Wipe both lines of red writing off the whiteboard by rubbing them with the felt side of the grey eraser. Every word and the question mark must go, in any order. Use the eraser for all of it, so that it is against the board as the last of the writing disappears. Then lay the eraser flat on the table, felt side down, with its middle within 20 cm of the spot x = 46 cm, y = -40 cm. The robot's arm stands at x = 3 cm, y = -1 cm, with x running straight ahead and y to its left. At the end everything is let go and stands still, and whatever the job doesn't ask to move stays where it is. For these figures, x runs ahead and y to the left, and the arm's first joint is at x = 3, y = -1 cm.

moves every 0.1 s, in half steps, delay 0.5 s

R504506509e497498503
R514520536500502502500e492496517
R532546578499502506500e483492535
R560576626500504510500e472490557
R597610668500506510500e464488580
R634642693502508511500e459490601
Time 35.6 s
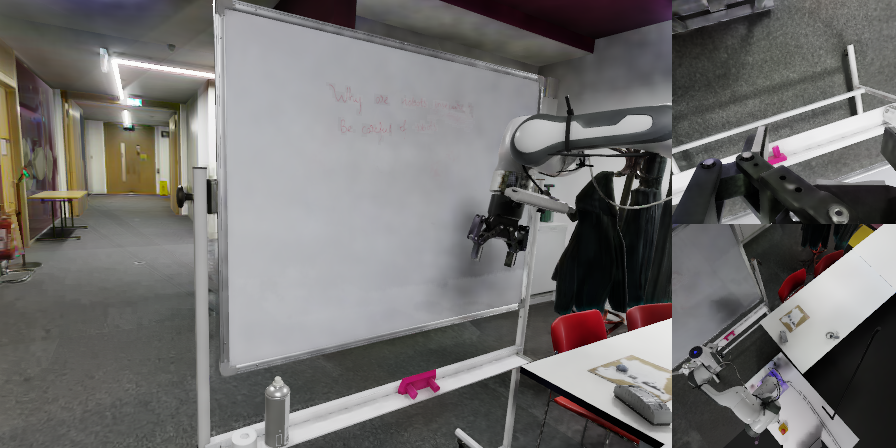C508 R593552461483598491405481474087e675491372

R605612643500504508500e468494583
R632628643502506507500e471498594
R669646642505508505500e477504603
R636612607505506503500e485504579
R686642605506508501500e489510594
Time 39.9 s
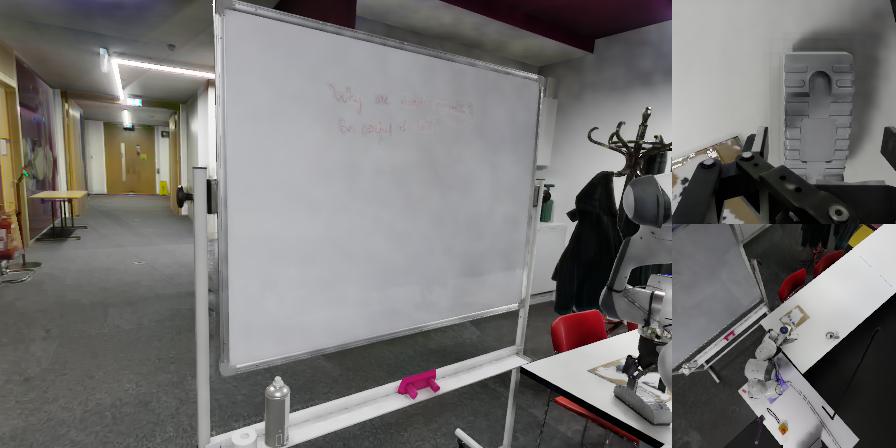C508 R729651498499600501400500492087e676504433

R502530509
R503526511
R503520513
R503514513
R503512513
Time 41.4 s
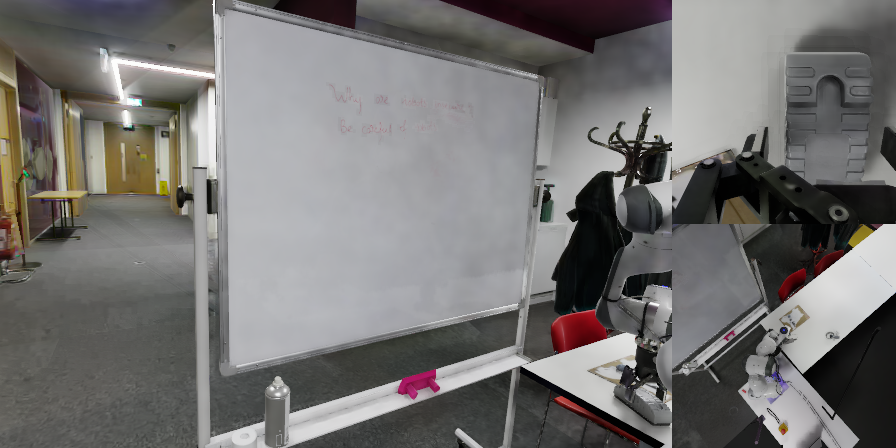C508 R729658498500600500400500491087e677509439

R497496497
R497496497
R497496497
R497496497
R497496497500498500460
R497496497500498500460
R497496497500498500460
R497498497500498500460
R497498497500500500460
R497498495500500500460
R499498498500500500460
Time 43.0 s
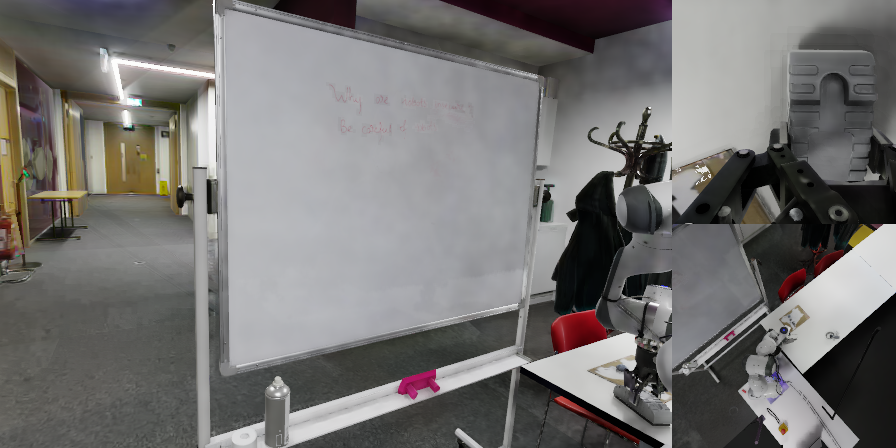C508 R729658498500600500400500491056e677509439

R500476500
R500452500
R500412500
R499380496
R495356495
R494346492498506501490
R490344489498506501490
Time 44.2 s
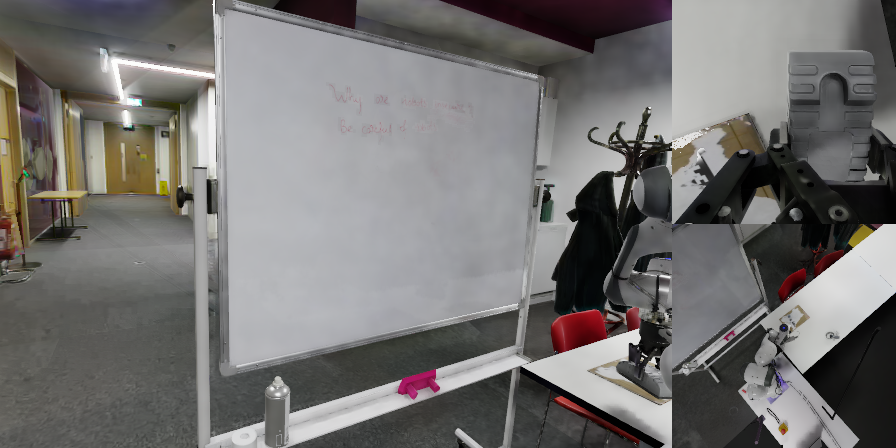C508 R730632500501600501401501488051e676498422

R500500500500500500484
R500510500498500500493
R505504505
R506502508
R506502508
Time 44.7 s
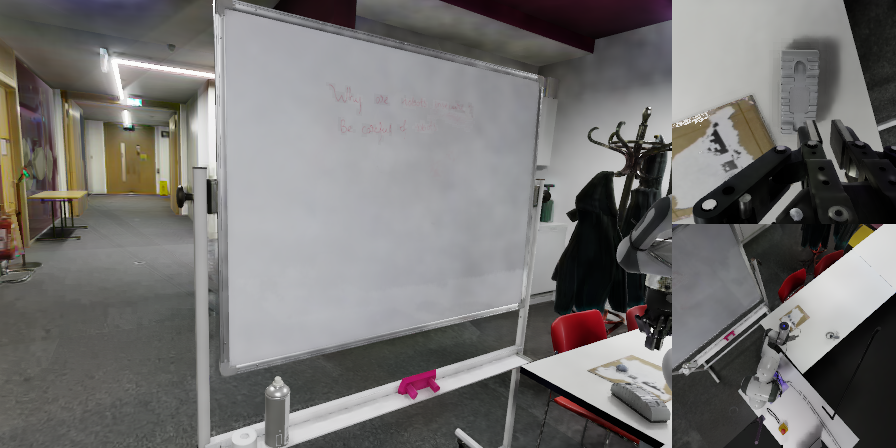C508 R728613498498600503401499488006e678492406

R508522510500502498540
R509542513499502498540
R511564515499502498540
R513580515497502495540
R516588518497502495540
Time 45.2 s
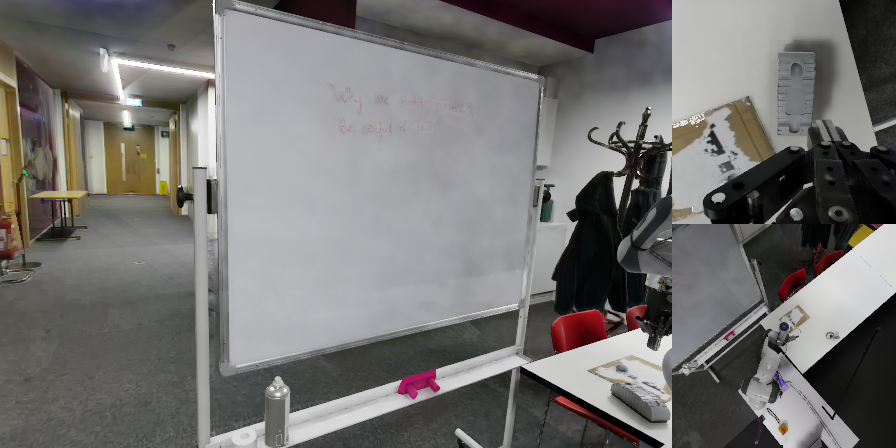C508 R727614498498600502401498488000e678492406

R516590520497502495540
R515590522497502495540
R515588522497500495540
R516588520497500495531
R520588521497502495523
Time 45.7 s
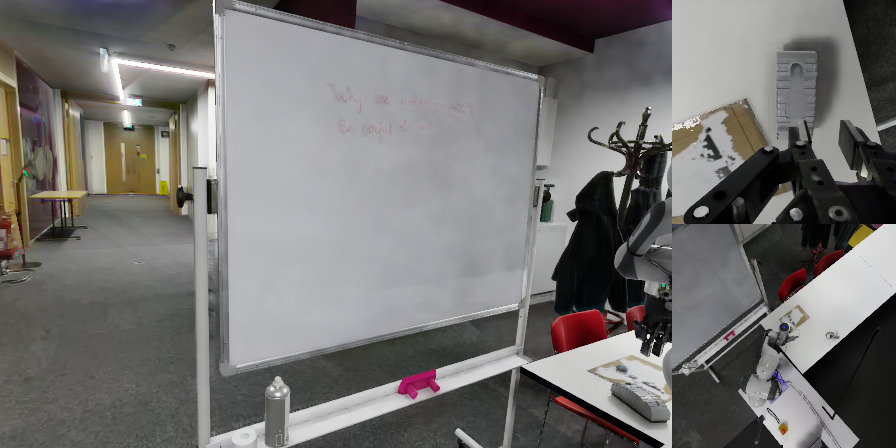C508 R727622498498600502401498488038e677494411

R521590522497502495514
R521588522497502495505
R520570519
R519566517
R519558517
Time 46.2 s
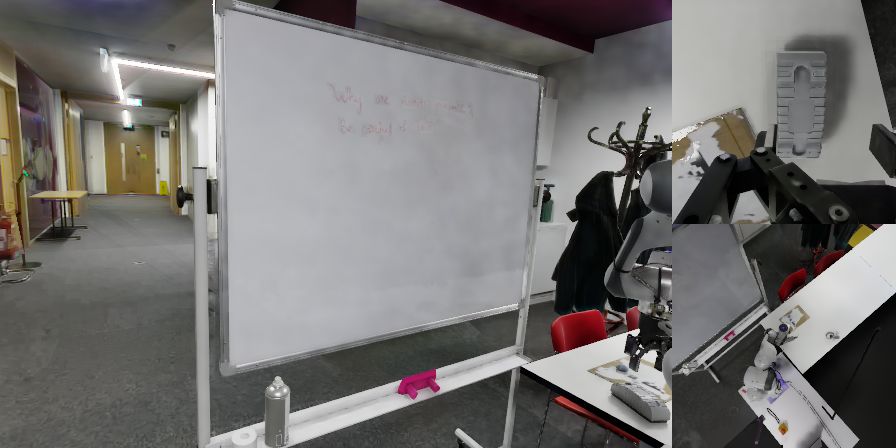C508 R727636499499600501401499489083e675498423

R517556516
R517552516
R515548516
R515542516
R513540514
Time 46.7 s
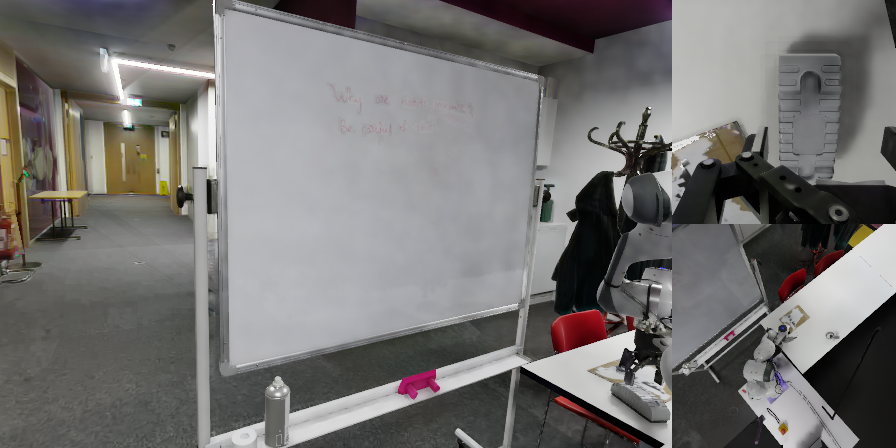C508 R728647500501600500401501489088e674503432

R513538514
R513538514
R513536514
R513530514
R511524513
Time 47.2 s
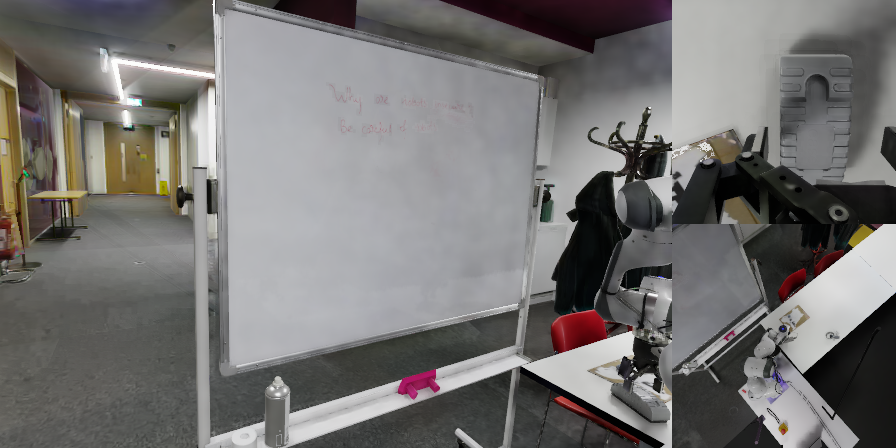C508 R728652500501600500401501489088e675507436

R511520513
R511518513
R510516511
R509514506
R505508503
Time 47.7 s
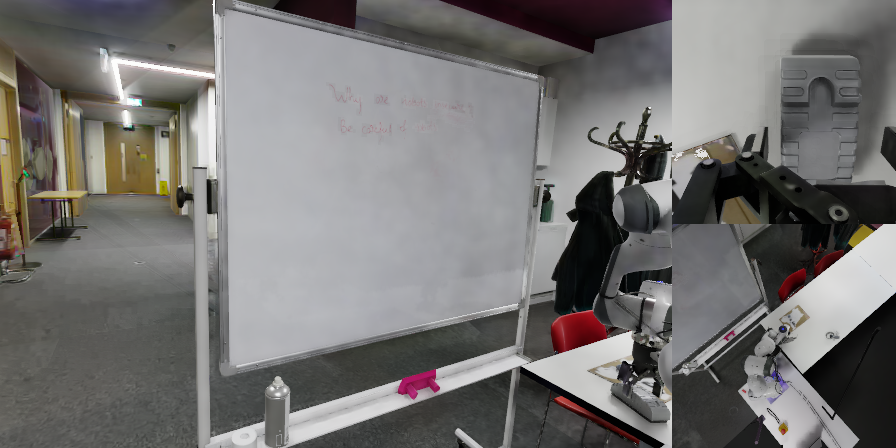C508 R728655500501600500401501489088e675508439

hold
hold
R496496499
R496496499
R497496497
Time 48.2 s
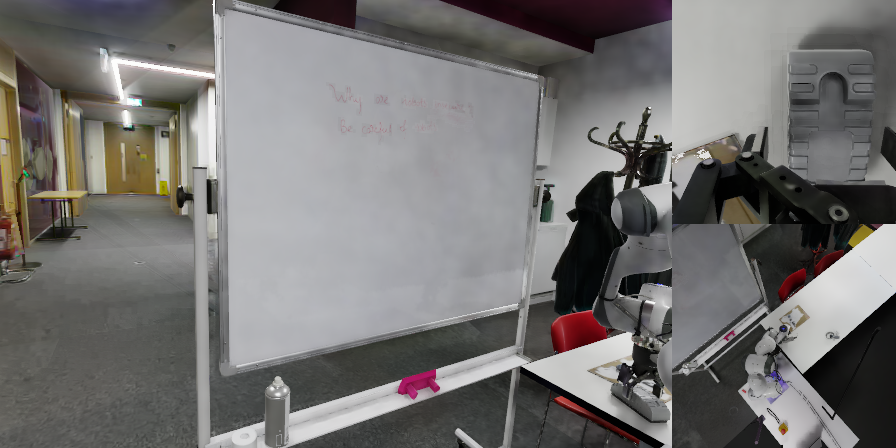C508 R730658502501600500401501489088e676510441

R497496497
R497496497
R497496497
R497496497
R497496497
R497496497500500502460
R497496497500500502460
R497496497500500502460
R497496497500500502460
R497498495500500502460
R497500495500500502460
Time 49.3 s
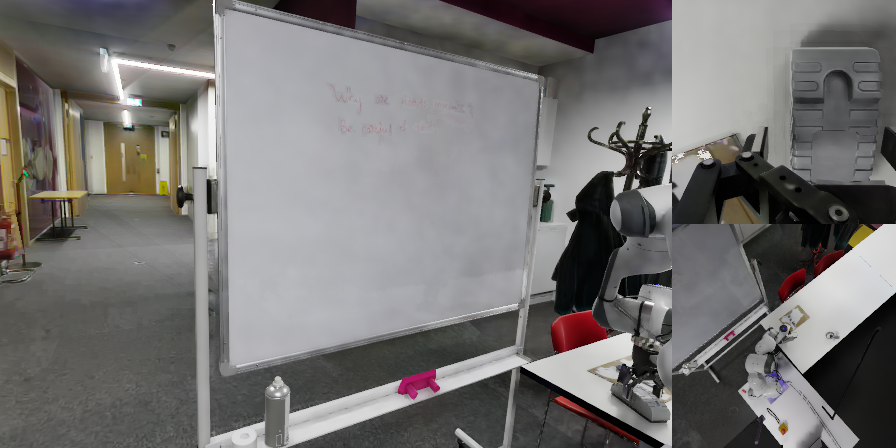C508 R730658502501600500401501489085e676511441

R497500495500500502460
R499500498500500500460
hold
hold
hold
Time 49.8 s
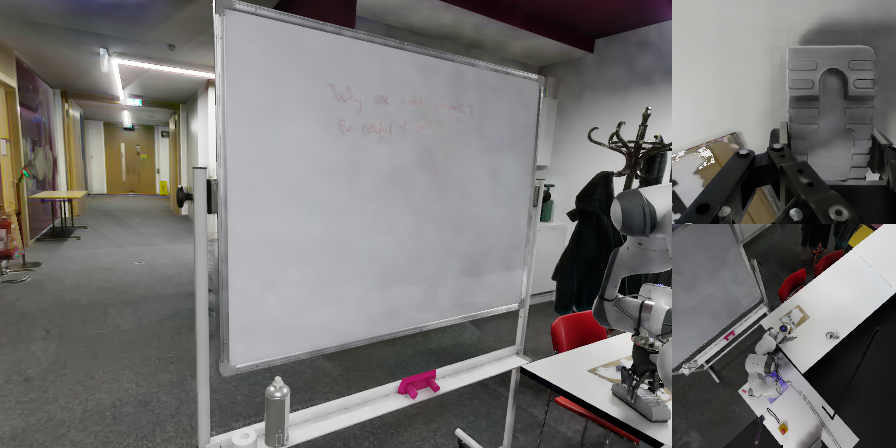C508 R730658502501600500401501489056e676510440

hold
R500476502
R500450502
R500410500
R502376499
R501352496
R495342495
R494344492
R494348490
R494368490499506498490
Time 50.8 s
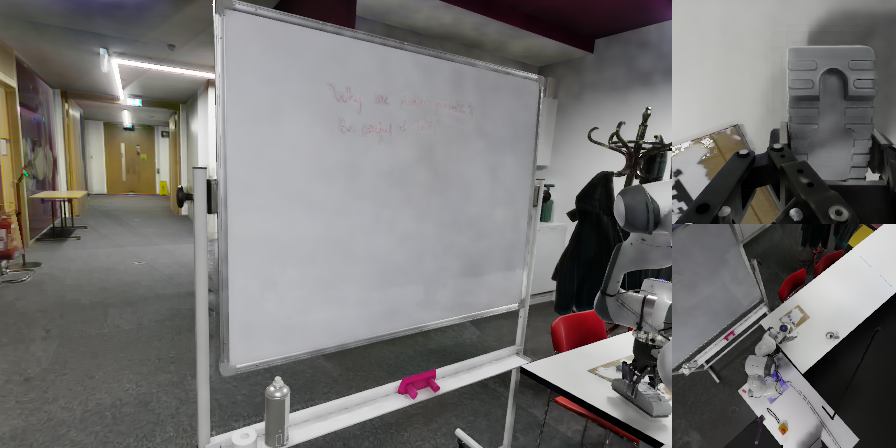C508 R730650503500600501401500488056e676506435

R498384493499506498490
R500424498497506497490
R504458501497506495490
R507484504496506493490
R509496504494506492490
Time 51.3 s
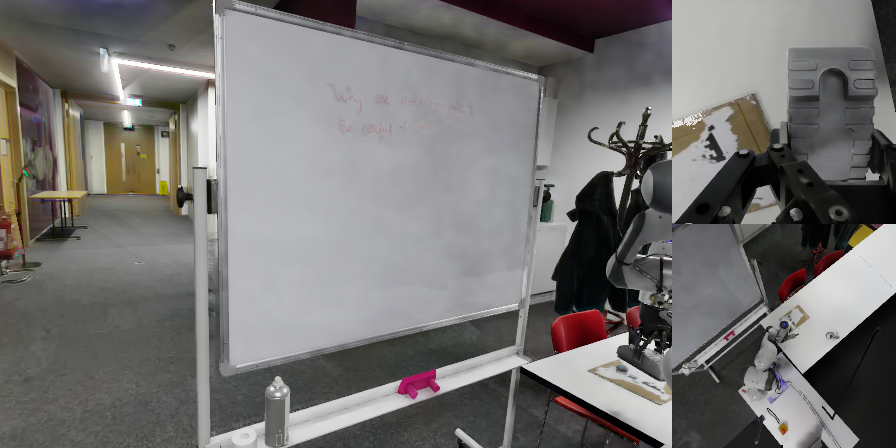C508 R730622503499600501401499487056e676496418

R509500506494506492490
R511500507496506493490
R513498507496504493490
R513498507497504495490
R511500507
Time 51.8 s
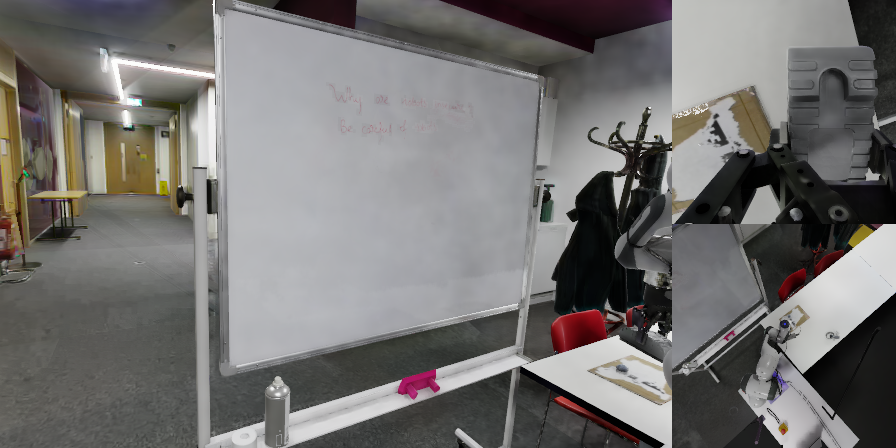C508 R729613502498600502401498487056e677493409

R507502506
R503502503
hold
hold
hold
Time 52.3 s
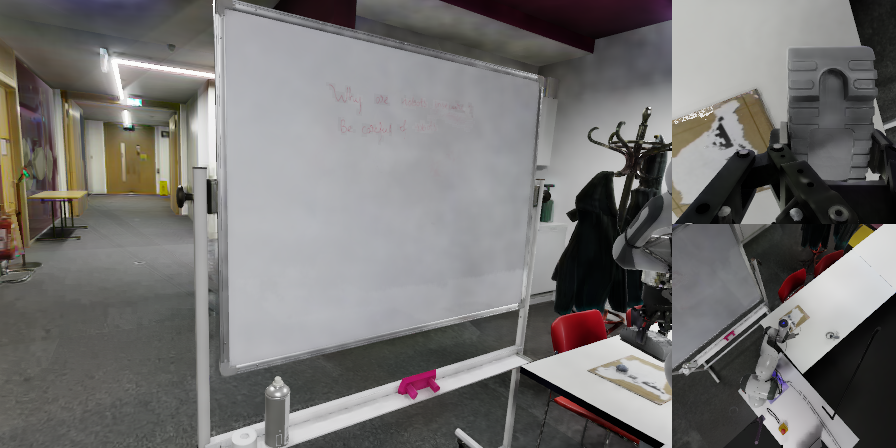C508 R730612502500600500401501489056e677493410

hold
hold
R493496502e501498494
R480486514502498499490e498496489
R461470532507494496490e496494481
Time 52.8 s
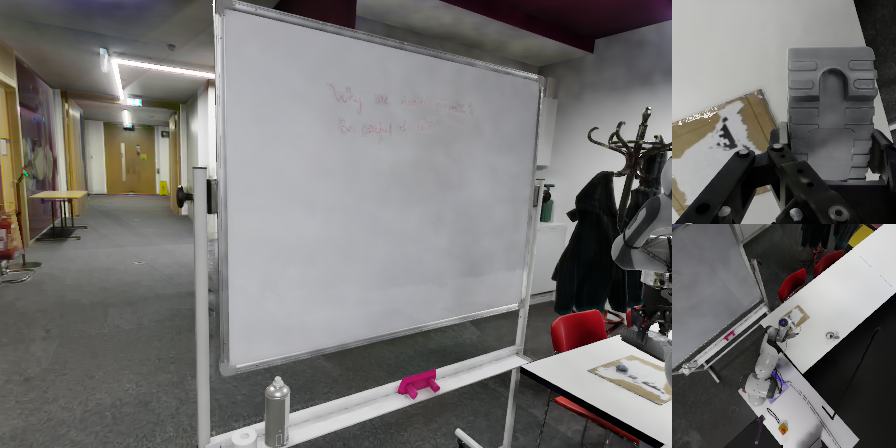C508 R730613503501600500401501490056e676493411

R434450552511492490490e493490468
R404428571517488488490e495486453
R376406585524486485490e497484437
R352386592530484485490e500484426
R331366593539484485490e506484417
R307346589546482487490e512486408
R288328578552480490490e520488402
R345372547540486495490e520492425
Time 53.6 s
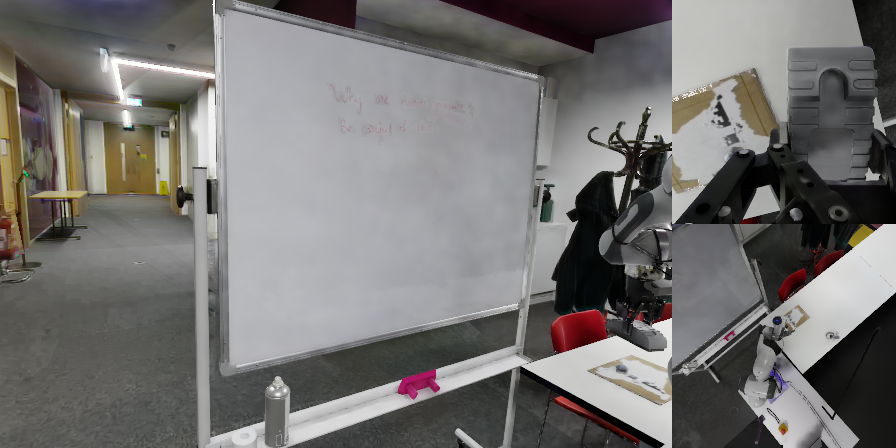C508 R719605512507600504401508485056e675492407

R331360533544484498490e527496422
R313340522551482500490e536500420
R269304510563478505490e544504412
R316348494548482507490e538506429
R308332470551480512490e547510427
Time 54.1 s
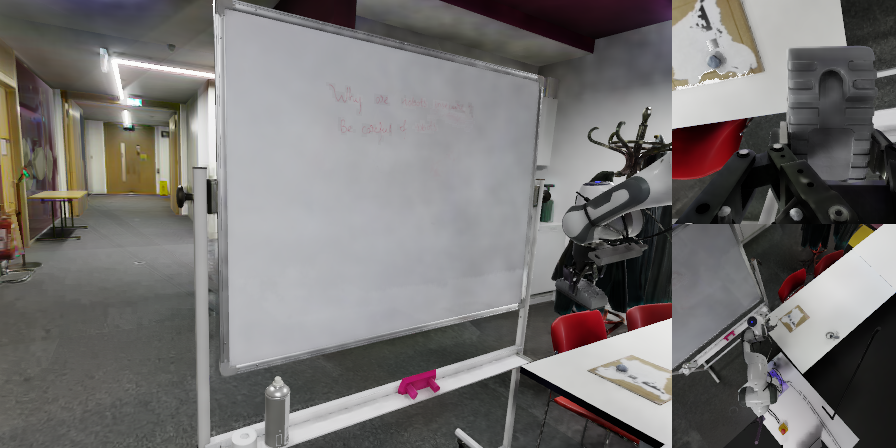C508 R685579530515594529405522478056e675490396

R305316448555478518490e556516429
R348358455544482515490e546514445
R327338425549478520490e555518443
R320320401553476527490e563524443
R360362416542480521490e552520457
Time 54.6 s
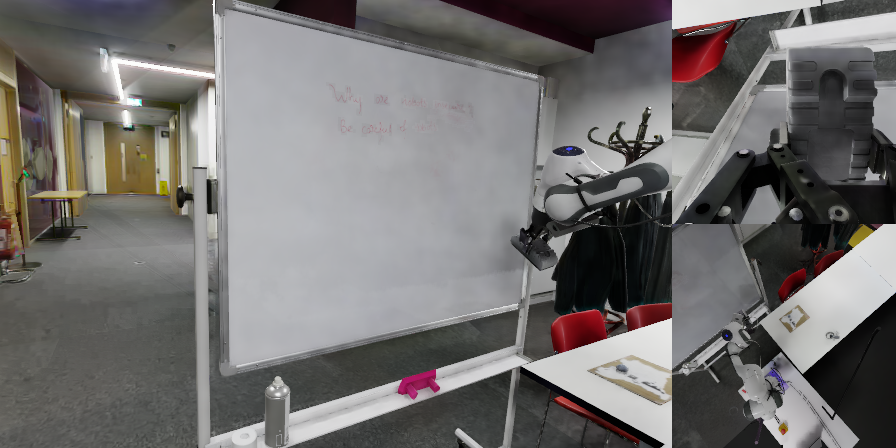C508 R650549533511581557407528477056e681490384

R353346386545476527490e560526455
R358334363546472532490e568530459
R350314332550468539490e577536461
R391366362536474529490e561530470
R406370354536472531490e562532474
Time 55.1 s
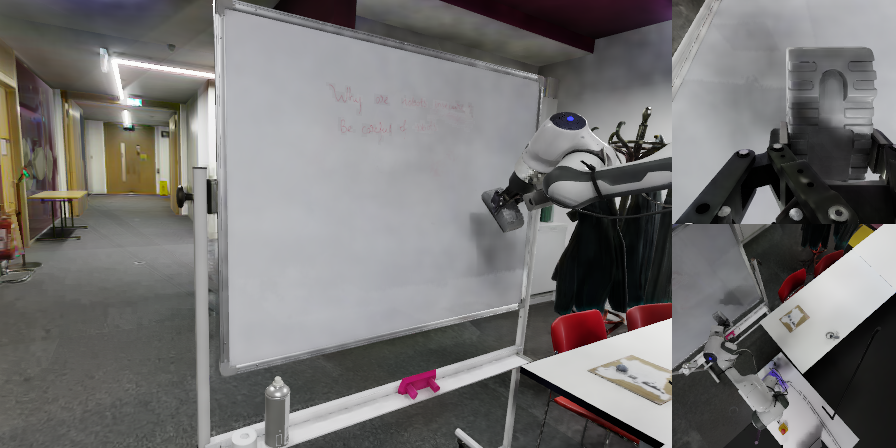C508 R618516522494559581406525475056e689493375

R421378351534472531490e559534479
R418376336535468533490e560536482
R430384333531468532490e559536486
R447404347528472527490e554534489
R462432378521476522490e543528492
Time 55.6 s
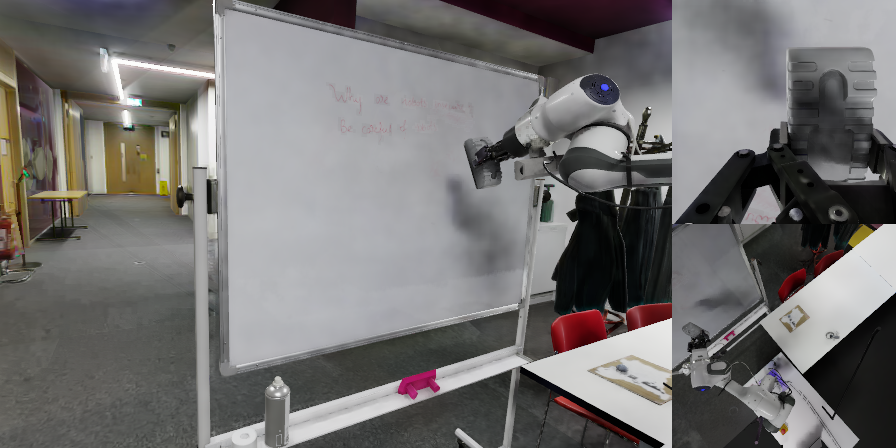C508 R596486499473533591406513468056e700498370

R472462413515482514490e529520493
R476490445509486506490e516512494
R477506466506490499490
R479514476505492497490
R479514478505492497490
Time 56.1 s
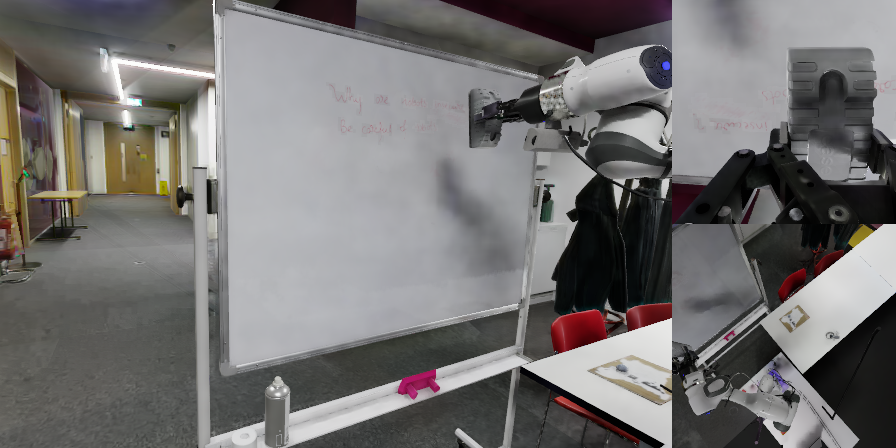C508 R586462474456508590410500456056e709503368

R479514478505492497490
R479512478505492497490
R484512482503494497490
R493508488
R499502494
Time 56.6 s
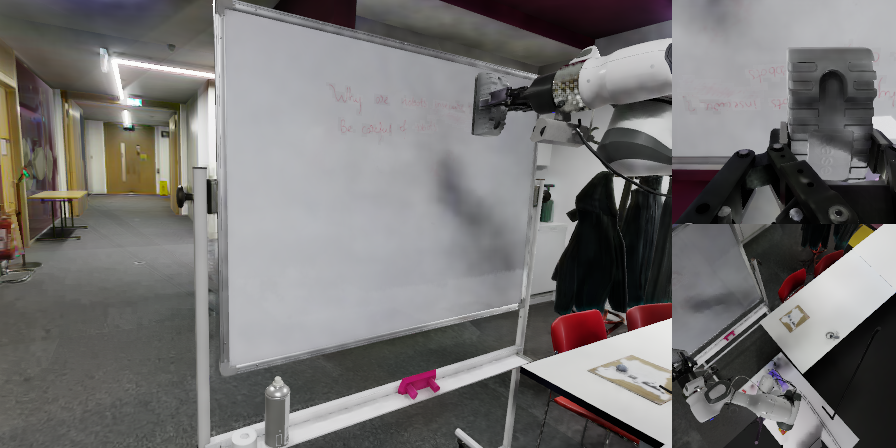C508 R586459470454504589411498454056e712504368

hold
R504498501
hold
hold
hold
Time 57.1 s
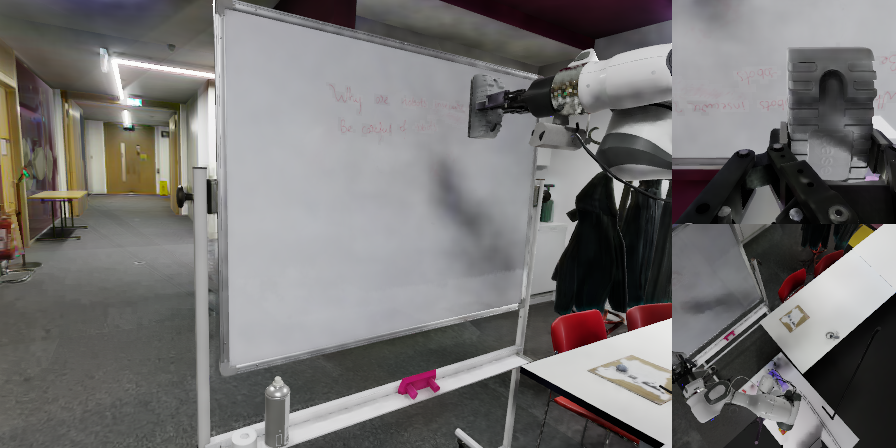C508 R583461467450504587413499450056e712505368

R475500510
R451500517
R422498524
R401492534
R388486539
R411482534
R409480534
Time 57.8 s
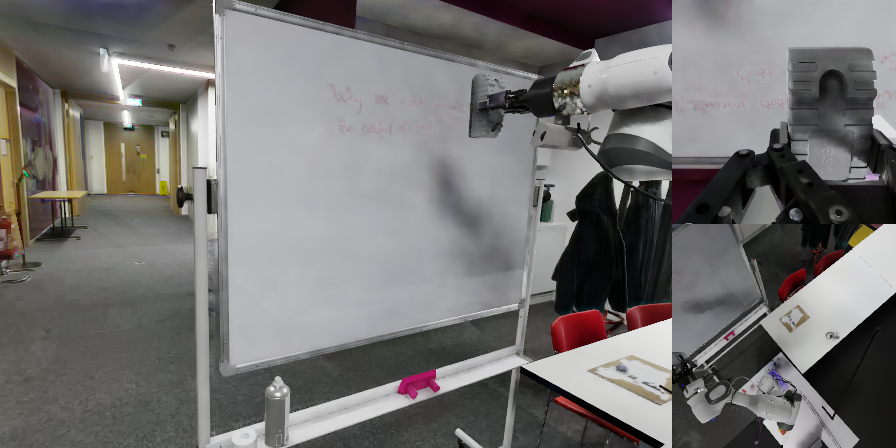C508 R582461467450504587413500450056e710504368

R409476534
R399476535
R417478529
R410478532
R406478533
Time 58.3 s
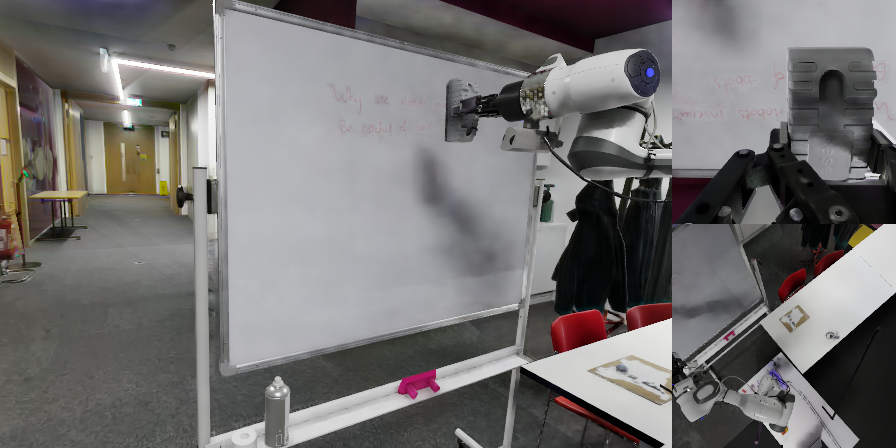C508 R568463471450505587413501450056e700497372

R397476535501500504490
R413478528
R408480531
R404478532
R395478534
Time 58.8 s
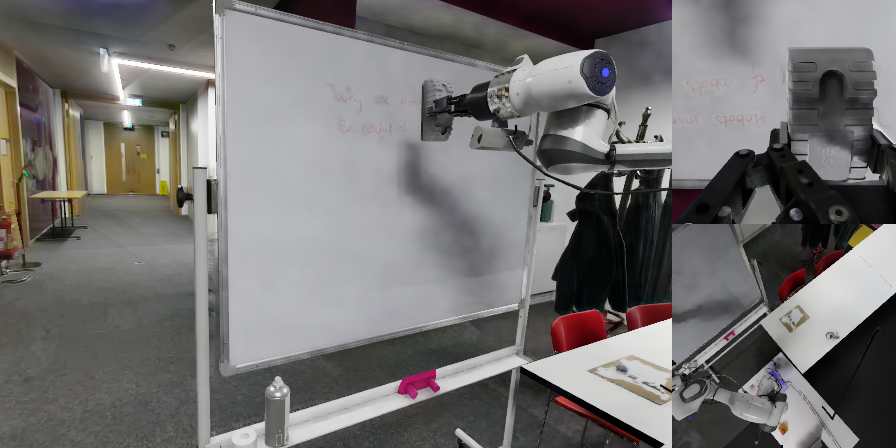C508 R555463475450505587413501450056e688493377

R413480528
R410480530503500503490
R406480531
R397478533
R413480526
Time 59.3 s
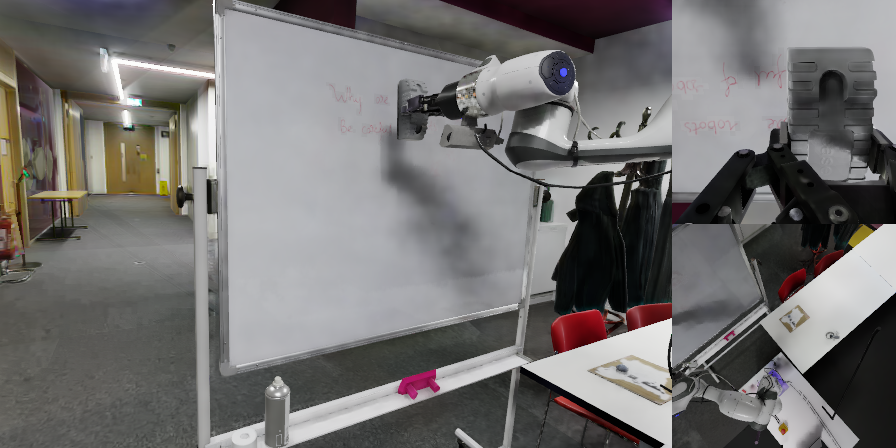C508 R540462479449505586414501449056e676490383

R407480527
R404480530
R395480532
R414482524
R416486531
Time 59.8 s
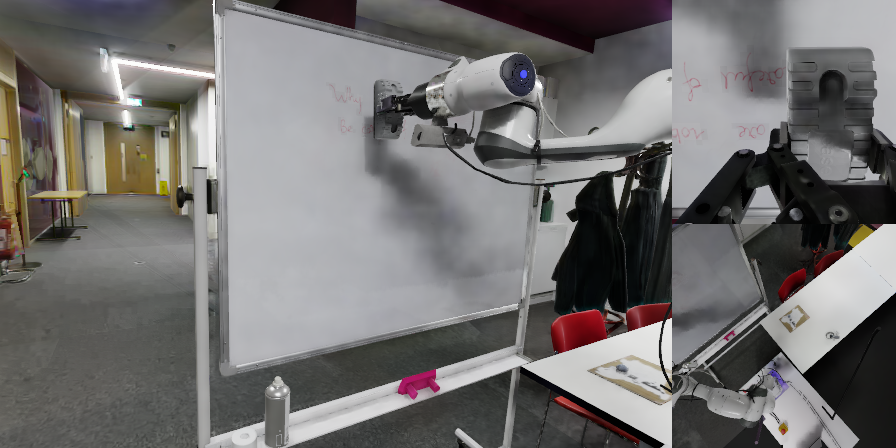C508 R526462484448505586414502448056e663490389

R424486535
R429484538
R439486532
R449488533
R458488531
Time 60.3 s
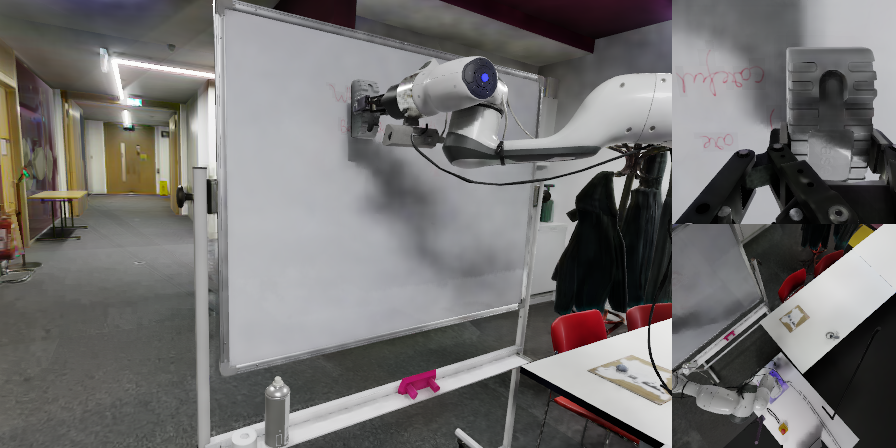C508 R513462489448504586414501448056e651492396

R465490526
R468490523
R472490514
R472492512
R472492512
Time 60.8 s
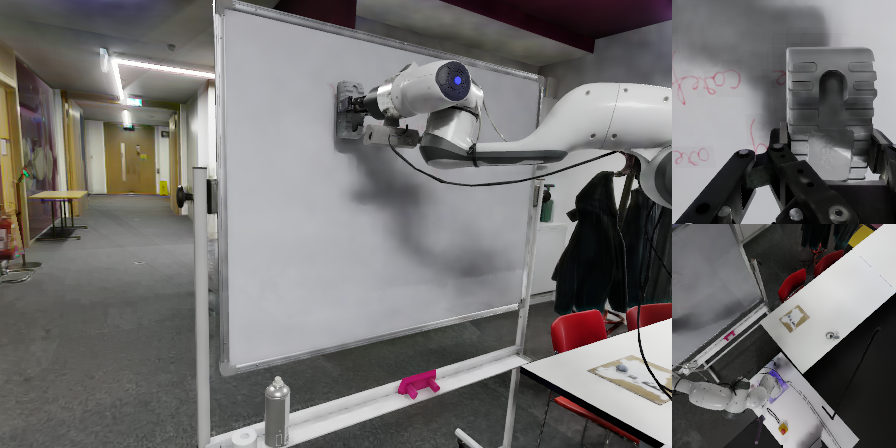C508 R505461495449503586414500449056e641495401

R472494512
R472494512
R476494506
R477494501
R480494499
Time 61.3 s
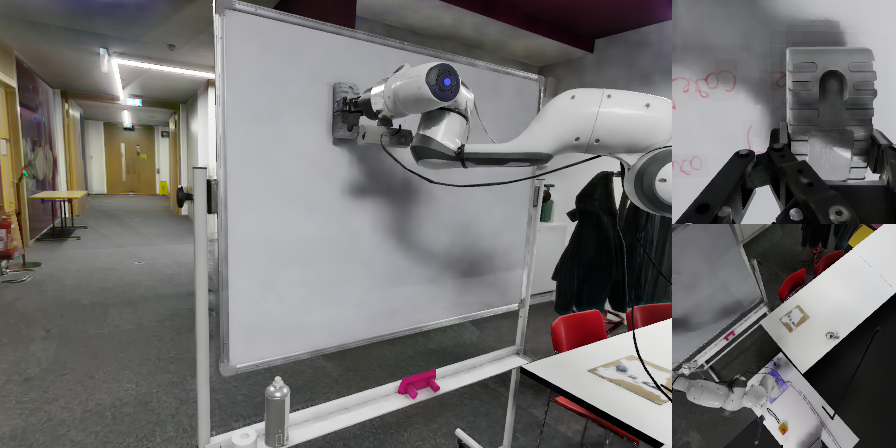C508 R503461499449503586414500449056e637497404

R480496499
R480498499
R482498500
R485502501
R487504503
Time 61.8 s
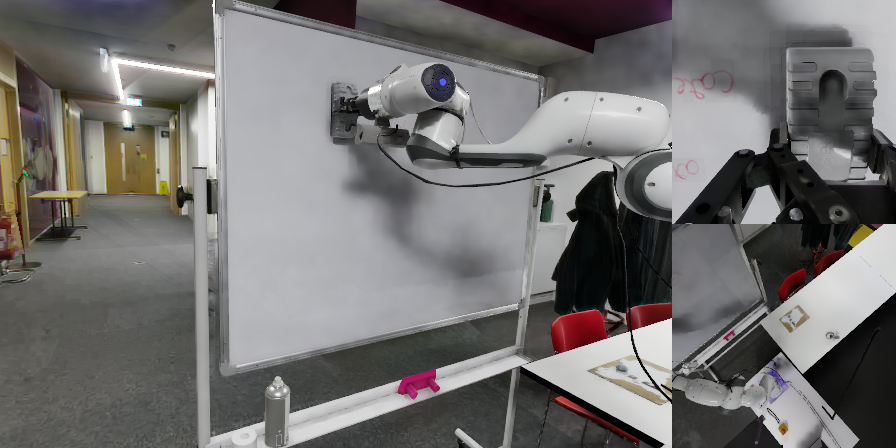C508 R502460500450503586414500450056e635499405

R491506504
R493506504
R495508505
R495508505
R495508505
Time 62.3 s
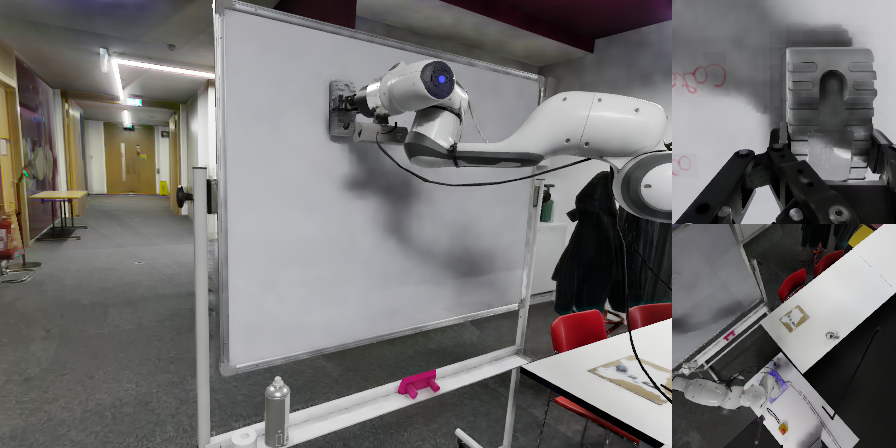C508 R501459500449503586414500449056e634499405

R495508505
R495508505
R495508505
R495508505
R495508505
R503502503
R514498501500504502490
R524498504
R533498508
R548500516
R562502525
R576506533
R586512537
R598516545
R606522548
R611524550
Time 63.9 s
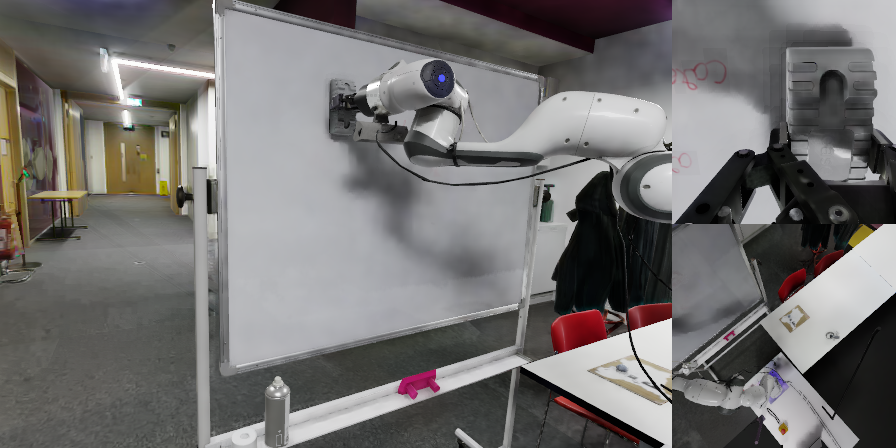C508 R502458501449503586414500449056e635499405

R613528552494502501490
R611530552493502502490
R609530551493502502490
R607530551494502501490
R607532551492502500490
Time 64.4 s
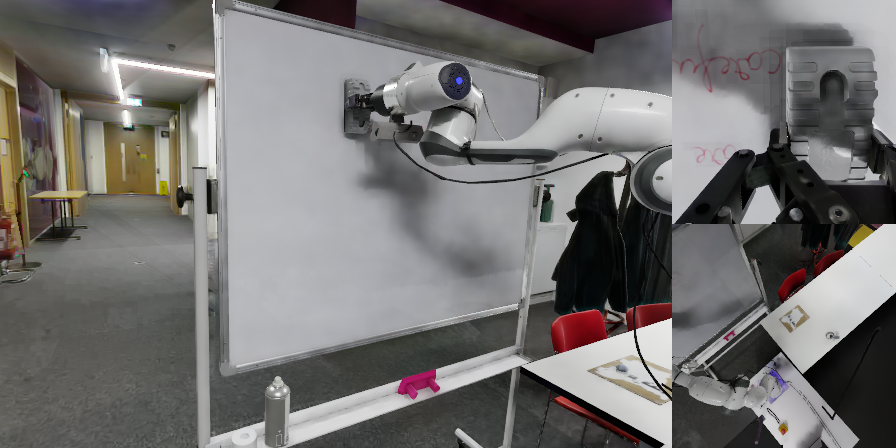C508 R514456508449501586414502449056e642496404

R607530553492502500490
R607528553494502499490
R607526553494502499490
R604526554494502499490
R604526554494502499490
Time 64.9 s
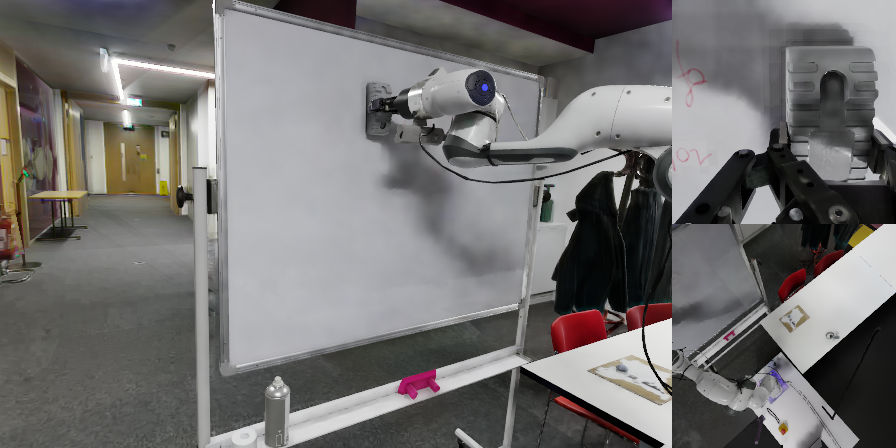C508 R529456516449500586414501449056e650493403

R602526554494504499490
R602522556492504498490
R600520555492504498490
R600518555492502498490
R599516557494502499490
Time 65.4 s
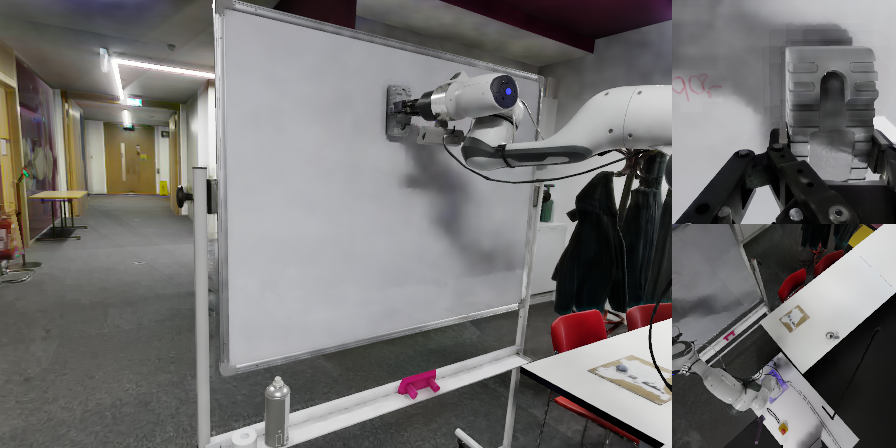C508 R544455525449500586414501449056e655492402

R599516559494502499490
R597518559494504499490
R593520558494504499490
R589520557495502497490
R589520559493502496490
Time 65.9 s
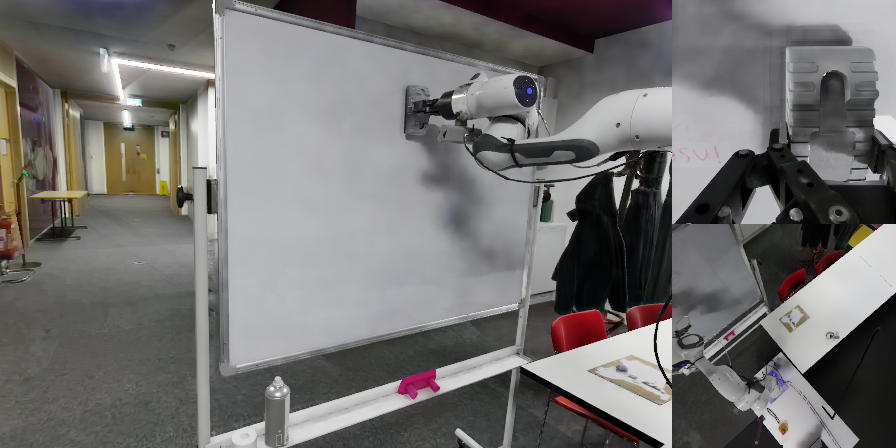C508 R559453534449501586414500449056e659491402

R586522560493502496490
R584522560493502496490
R582518561493502496490
R580514561493502496490
R578510560492500498490
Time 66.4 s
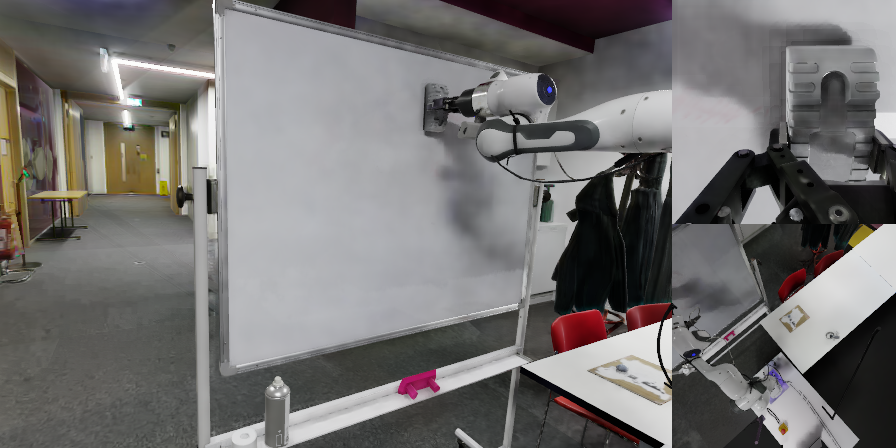C508 R574449543449500586414500449056e661491402

R500500500500500500490
R500500500
R493504496
R497506497
R499508498
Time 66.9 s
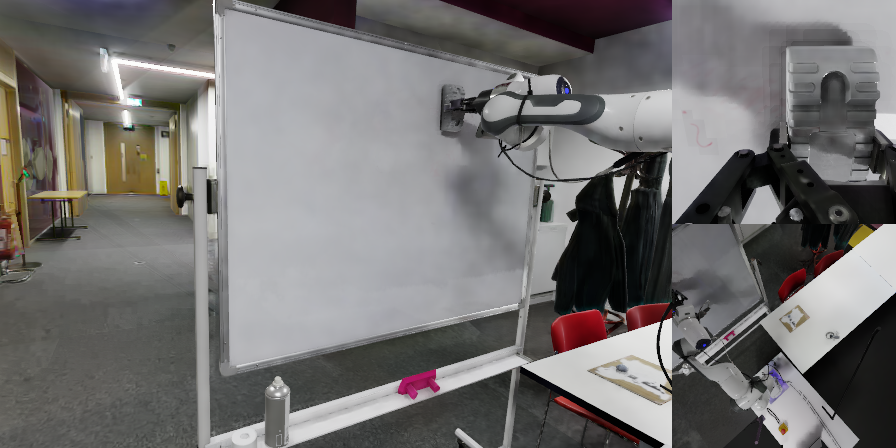C508 R586448550450500587413502450056e661491403

R500510498
R500510500
R512526511488500505490
R523544524485500504490
R544540540485500504490
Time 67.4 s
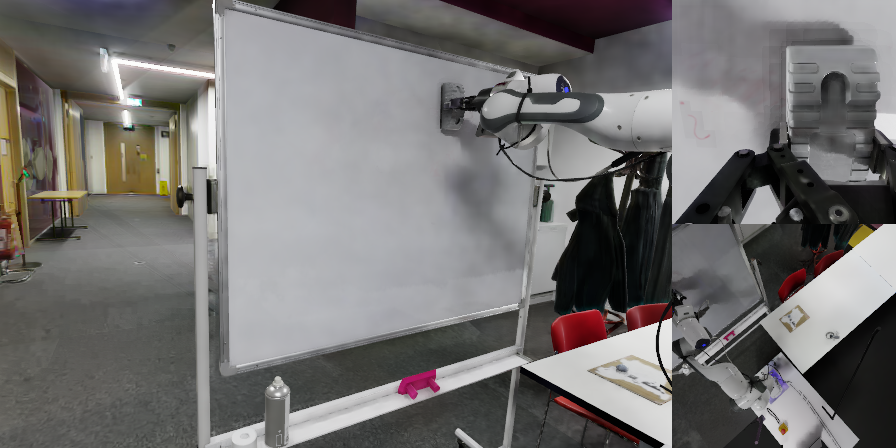C508 R586446550450499587413504450056e660491403

R564534551487500501490
R576524560491500496490
R578514562493500494490
R552508548498500493490
R545504544499500494490
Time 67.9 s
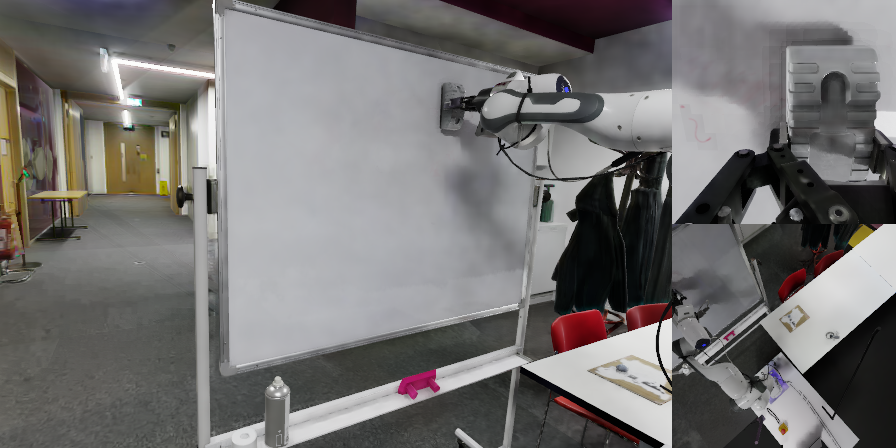C508 R587447551450499587413499450056e660491403

R540504541
R543506541
R534508537
R531510534
R527512533
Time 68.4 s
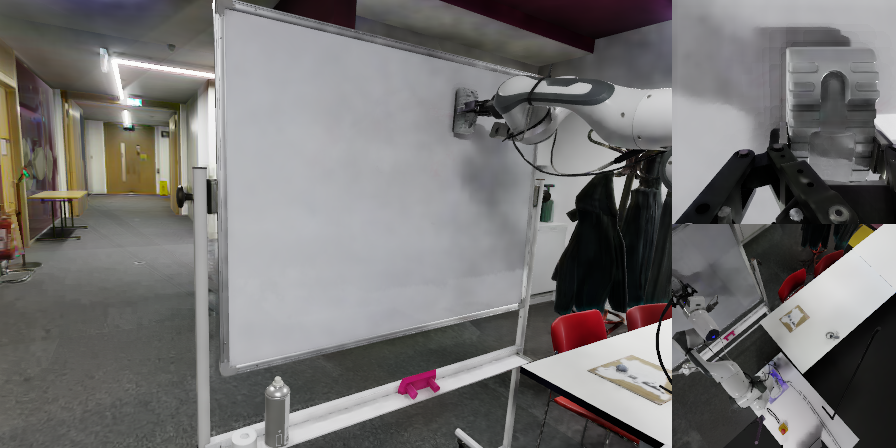C508 R600448558450502587413496450056e660492405

R527512531
R527514531
R525514531
R523514530
R523514530
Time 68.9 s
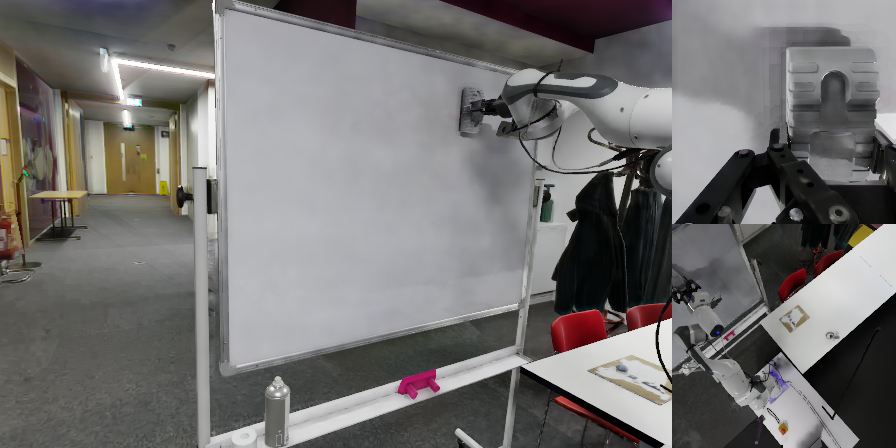C508 R605447561450502587413497450056e659492406

R522516528
R517516525
R511518521
R507518520
R507518520
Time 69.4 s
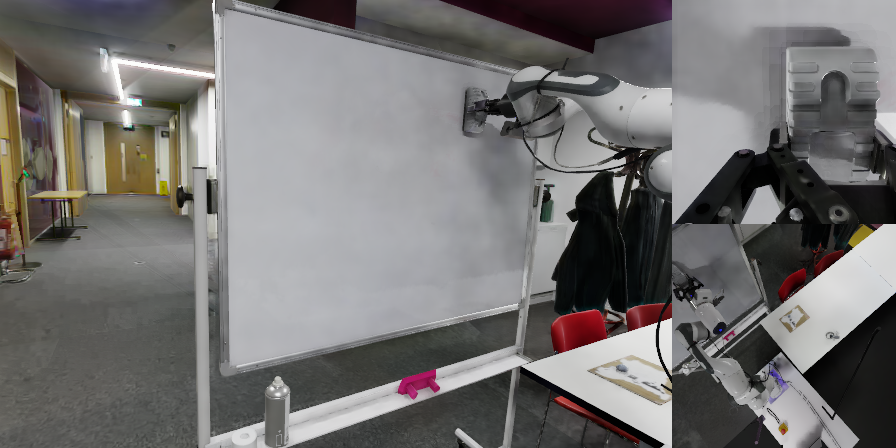C508 R609446564450502587413497450056e659493408

R507518520
R507518520
R507518520
R507518520
R507518520
R507518520
R507518520
R507518520
R507518520
R519516496
R533516473
R542514444499496498490
R547512417498490501490
R544508393499484506490
R536508377500478508490
R528510369500474508490
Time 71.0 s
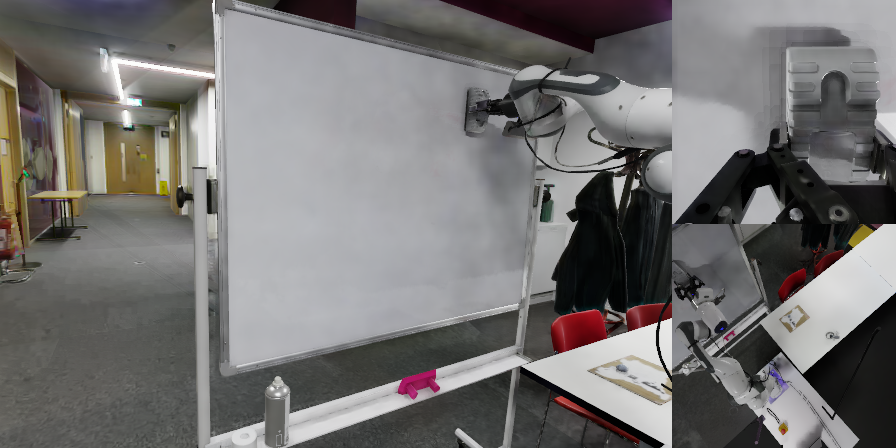C508 R610446564451503587413499451056e661492407

R521514365501472506490
R513518388503476503490
R511520387504476501490
R511520385504474501490
R513518378506474501490
